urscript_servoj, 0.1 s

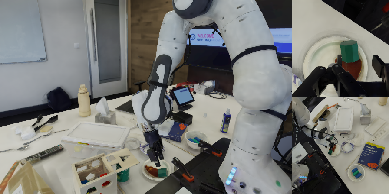R joints -2 34 9 -143 -21 153 -2, 317 59 92, -37 -11 -92, -45 89 8, 55. Camera -111 556 653, 69 -63 -34, -67 -75 3
servoj([-0.0332, 0.5915, 0.1580, -2.4990, -0.3621, 2.6755, -0.0263])
rq_move(97)

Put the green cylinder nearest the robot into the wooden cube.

servoj([-0.0192, 0.6093, 0.1481, -2.4855, -0.3641, 2.6847, -0.0215])
rq_move(98)
